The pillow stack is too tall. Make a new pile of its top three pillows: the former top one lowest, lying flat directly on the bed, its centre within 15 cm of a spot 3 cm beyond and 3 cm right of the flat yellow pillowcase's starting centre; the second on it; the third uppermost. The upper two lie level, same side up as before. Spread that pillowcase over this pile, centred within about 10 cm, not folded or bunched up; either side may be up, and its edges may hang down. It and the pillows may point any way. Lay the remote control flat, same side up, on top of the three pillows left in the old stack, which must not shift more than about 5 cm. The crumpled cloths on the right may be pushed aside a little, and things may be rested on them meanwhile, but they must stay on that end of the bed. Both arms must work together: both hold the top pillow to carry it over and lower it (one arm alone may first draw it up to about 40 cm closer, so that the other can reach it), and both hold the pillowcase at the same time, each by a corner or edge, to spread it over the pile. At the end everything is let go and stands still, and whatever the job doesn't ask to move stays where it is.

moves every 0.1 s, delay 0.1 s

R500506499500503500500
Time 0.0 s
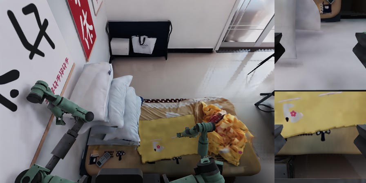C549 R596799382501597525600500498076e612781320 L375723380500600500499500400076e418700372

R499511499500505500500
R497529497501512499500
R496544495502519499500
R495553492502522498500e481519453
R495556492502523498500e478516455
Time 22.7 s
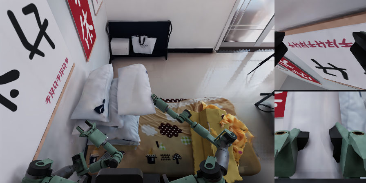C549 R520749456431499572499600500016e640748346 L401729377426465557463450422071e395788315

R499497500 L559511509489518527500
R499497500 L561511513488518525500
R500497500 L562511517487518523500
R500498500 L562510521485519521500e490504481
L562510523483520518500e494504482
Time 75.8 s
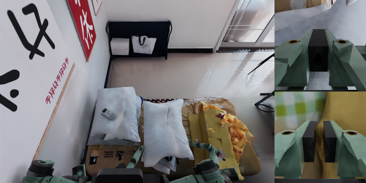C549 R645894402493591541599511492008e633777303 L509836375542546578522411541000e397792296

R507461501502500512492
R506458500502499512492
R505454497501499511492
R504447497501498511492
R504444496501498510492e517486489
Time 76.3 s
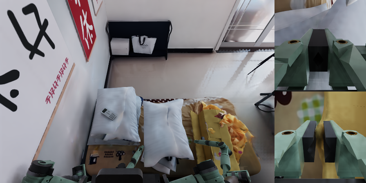C549 R648869401470586542593535494008e645770298 L509836375542546578522411541000e397792296

R504444496501498510492e515487490
R496448495501498508492
R488450495501499507492
R478453494501499505492
R471456493501500503492
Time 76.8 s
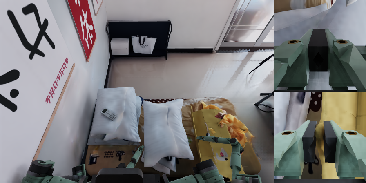C549 R643842398457580542587548497008e653763291 L509836375542546578522411541000e397792296

R467457494501500502492
R466458494500499502492
R466458494501499502492
R466459495501500502492e501498490
R463464496e498502496
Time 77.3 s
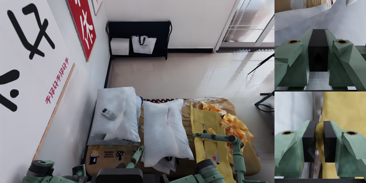C549 R625819395454578543585552497008e656759283 L509836375542546578522411541000e397792296

R461466498
R460469499
R459470499
R459470500
R459469501
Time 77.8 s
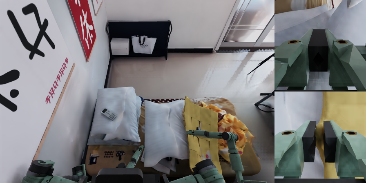C549 R604803394454578543585553495008e656760286 L508836375541547578522412541000e397792296

R460469502e494506524
R459468503e491507529
R458469504
R458471504
R458475506501499499493
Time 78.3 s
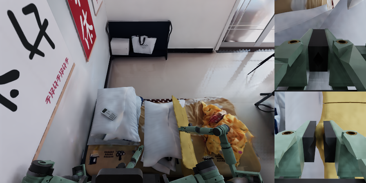C549 R585789394455578543585552495008e653761299 L508836375541547578522412541000e397792296

R457478508501499498493
R457482510502498497492
R458486511502498496492
R460494512501499496492
R460500512501499495492e461508542
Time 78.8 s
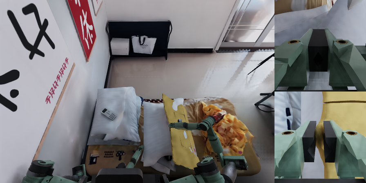C549 R562782399460581543589546496008e641763324 L508836375541547578522412541000e396792296

R463503511500498495492e460507536 L497496495
R465503511500498496492 L494491491
R476502508 L487481482
R485500505500500499492 L481472474
R494500502 L487468471500502501514
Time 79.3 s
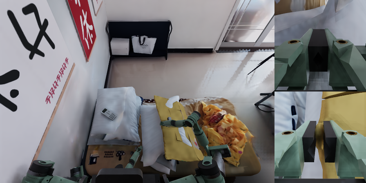C549 R548784403464584542592540499008e627765338 L503828369541546579522411541000e393793293

R497499501 L494465470501505501507
L512461473504511500518
L526459477506515501513
L534457479507517502526
L538455479508518502520
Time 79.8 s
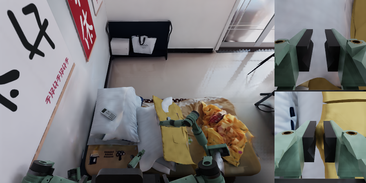C549 R547784403464584541592540498008e626765339 L512807354557541571532409527021e390793295

L538455479508519501529e513495527
L538455479507519501519e516493529
L536458481506517501528
L535459481507516501519
L523473488505511501515
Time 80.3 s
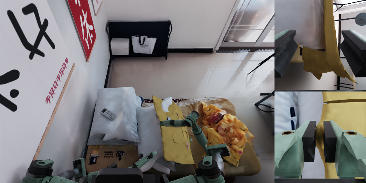C549 R547784403464584542592540498008e626765339 L530786343575535555540408505056e396790308

L512486494502506501506
L505494498
hold
hold
hold
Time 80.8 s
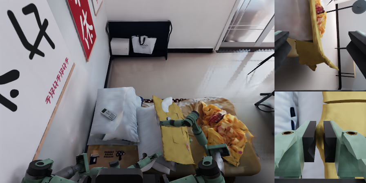C549 R547784403464584542592540498008e626765339 L535780341580534550540409498064e400787314

R501497500 L498504502500498499500
R502494500500500502492 L496507504500496498500
R506485501501500505492 L490517509500490494500
R509478501501500507492 L485526512500485491500
R507474502500500506492 L478534510501484491500e479515436
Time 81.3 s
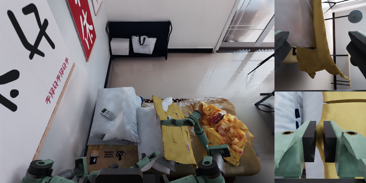C549 R548779403460581542589545499008e627765339 L532784345576529559534406502064e398790306

R503472502500500506492 L473536509501485491500e478510434
R498472502500500505492 L469540507501488492500
R495474501500500503492 L467541507502490494500
R495481501 L467542508502493495500
R497489501 L468542509502495495500e481500474
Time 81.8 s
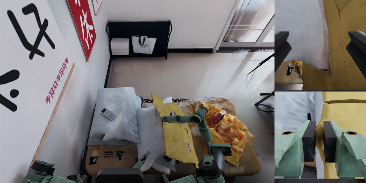C549 R548766404454578542586552499008e628761342 L516806350563515576515401507064e386794281

R499495501 L469544511502496496500e483499481
L471545510500497497500
L474544510500499496500
L476543510500501495500
L480541508499502495500e493500506
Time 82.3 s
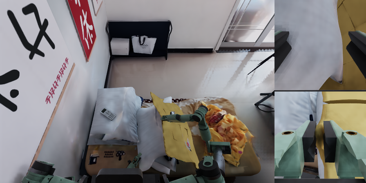C549 R548764404454578542586552499008e627759344 L502829355562509578504400509064e378794279

L483540506498503495500e498500502
L489530500498503498500
L495516500499502499500
L498506501
Le502500492
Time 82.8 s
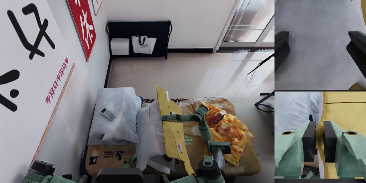C549 R548764404454578542586552499008e627759344 L495842357564509576499401512064e376795282

Le502500491
hold
hold
hold
hold
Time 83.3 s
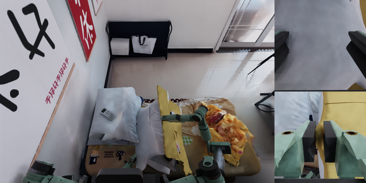C549 R548764404454578542586552499008e627759344 L496841357564508576499401512064e376795281

hold
L500498500500499501500
L499497501
L498492502499496500506
L497486504499494501506e508497467
L496484504498493501508e510495462
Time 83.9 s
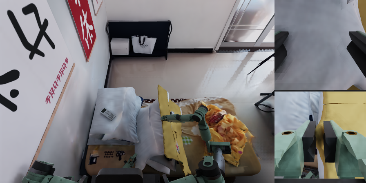C549 R548764404454578542586551499008e627759344 L495839358560510579500401512068e378794276

L494485503498493501506
L490490507498492500505
L487495509498491500500
L483499511498491501500
L480501512498491501500
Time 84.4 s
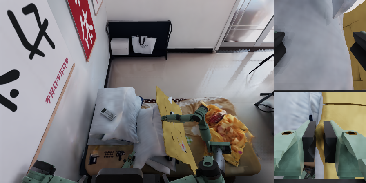C549 R548764404454578542586552499008e627759344 L490834362548513587499401516072e383792264

L480502512499491501500
L482502511499491500500
L489501507499494500500
L494500504499497501500
L497500502e498502507
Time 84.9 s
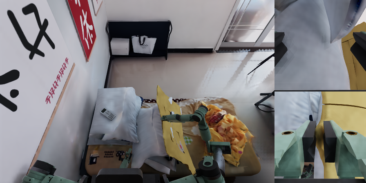C549 R548764404454578542586552499008e627759344 L482834367537516592498402517072e386791262

L498501501e496502508
hold
hold
hold
L496501501500499499500
L492503501499498498500
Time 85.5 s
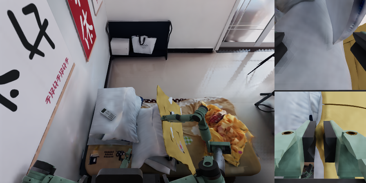C549 R548764404454578542586552499008e627759344 L482835367536516592497402518072e384792263

L486508503498497497500
L480513505497496495500
L485520506495497492500e491504515
L493525506494498489500e495505521
L497526507494498487500
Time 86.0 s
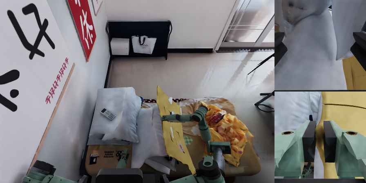C549 R548764404454578542586552499008e627759344 L475843369533519592483405525072e382793267

L499527506493498486500
L505522506495500489500
L511516505497503493500
L518508504499506497500
L522502503501508500500
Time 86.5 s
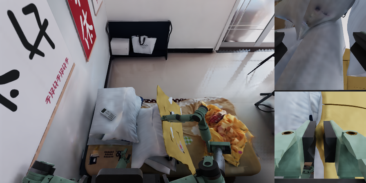C549 R548764404454578542586552499008e627759344 L478853372538520590467412534072e384794276

L523500502502509500500
L523500502502509500500e503500507
L520499501502509500500e503500504
L518499500501508500500
L513499500501506501500
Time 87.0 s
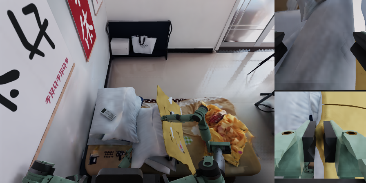C549 R548764404454578542586552499008e627759344 L489853372551518584472411536072e385794281

L508499501501503500500
L504499500
Le502500496
hold
hold
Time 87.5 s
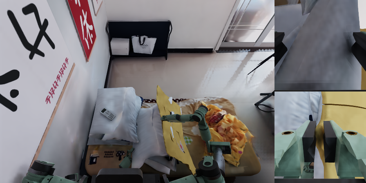C549 R548764404454578542586551499008e627759344 L491853373555517582474410536072e385794283

hold
hold
hold
L500500500500500500460
L500500500500500500460
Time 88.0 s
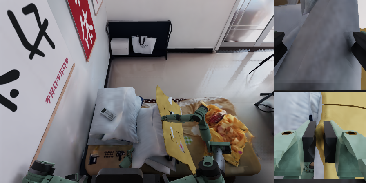C549 R548764404454578542586551499008e627759344 L491853373555517582474410536065e385794282

L500500500500500500460
L500500500500500500460
L500501500499500500468
L499501500499500500469
L500501499500500500470
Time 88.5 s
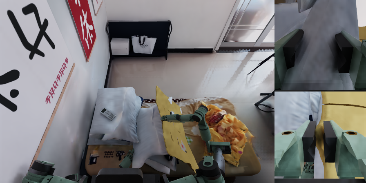C549 R548764404454578542586551499008e627759344 L492852373555516582475410535030e386794282

L500500500500500500470
hold
hold
hold
hold
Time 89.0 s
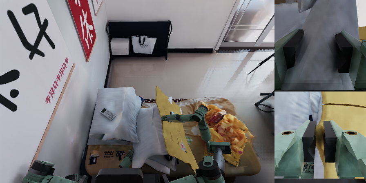C549 R548764404454578542586551499008e627759344 L492852373555516582475410535030e385794282

R500501500 L501498500501501501490
L503496500502501502490
R501502500 L507490500506503505490
R501503499 L511484501509504509490
R501504499 L513481501511505510490e503499493
R501504500 L514479501511505510490
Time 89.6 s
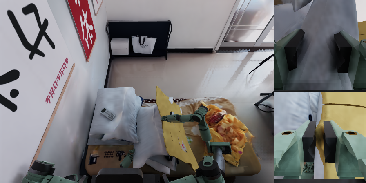C549 R548765404453578542586552499008e627760343 L495847374557514581485405527027e385794281

R501506501 L515478501511505510473
R501508501 L516477501511505508474
R501509501500501499492 L515477502510505507475
R501509501 L515477503510505506476
R501510501500501498492 L516478504509505504477
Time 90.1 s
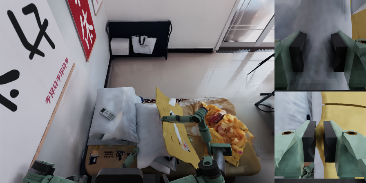C549 R549768405455578543586551498008e628762341 L503837373563509577501401510022e387794281

R501511500 L517480504508505504478
R501511500500501498492 L518484505506505504479
R501512501 L519489505504505503480
R500508501 L514493504502503502490
R500505500500500499492 L508495502
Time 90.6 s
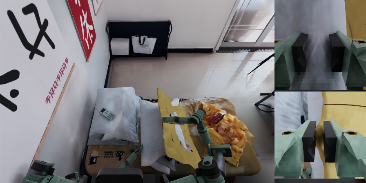C549 R550774405458579544587549497008e628763339 L512830376569506573506400502019e388794285

R500502500 L504497501e499500508
L501498500e497500508
hold
hold
hold
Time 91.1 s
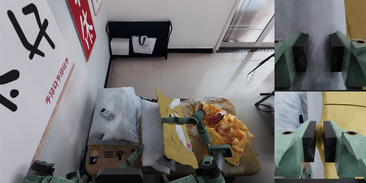C549 R550774405458580544588548497008e628763339 L513829376569506572506400502019e389794287

hold
R499501500 L502500501
L504500501
R497502501500500499492 L510501501
R495503501 L515502501
R494504501500500499492 L515503501501501498490
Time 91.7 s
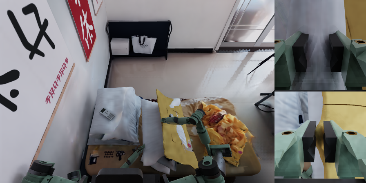C549 R549775406459580544588547497008e627763340 L516829376568505573507400501019e392793289

R494504502500500499492 L512505501501501496490
R493504502499500498492 L508507501502502494490
R493503501 L505508500502502492490
R495502501 L503505501502501495490e517496504
R497501501 L502502501501501497490e514497494
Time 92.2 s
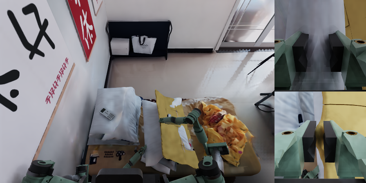C549 R546777406460581543589545497008e624764342 L519835376570498571497400500019e399792296

L502501499
hold
hold
hold
hold
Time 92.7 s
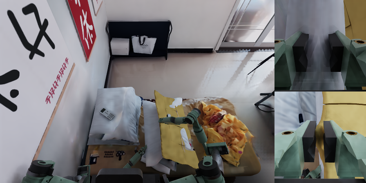C549 R545777406460581543589545497008e624764342 L520835376571497570495400500018e402791295

hold
L500499500500500500514
L500500500500500500507
L500500500500500500506
hold
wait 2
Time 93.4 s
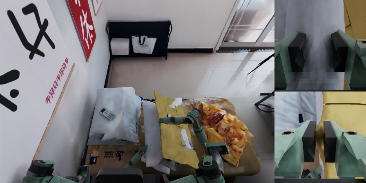C549 R545777406460581543589545497008e624764342 L520835376571497570495400501024e402791295

L500500500500500500523
L500500500500500500523
L500500500500500500518
L500500500500500500505
hold
